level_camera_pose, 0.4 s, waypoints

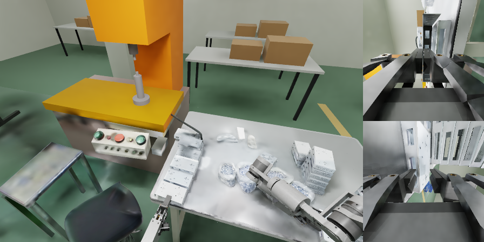R 585 786 305, 82 41 -40, 37 -91 -18, 29. L -62 771 410, 34 0 94, -1 100 1, 2. Base. Camera 828, 0 61 79, 100 0 0
R646696326582541460537409482029 L485693352534500594499600501002 B500500500

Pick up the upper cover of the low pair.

R646696327583539460535408483000 L485693352534500594499600501000
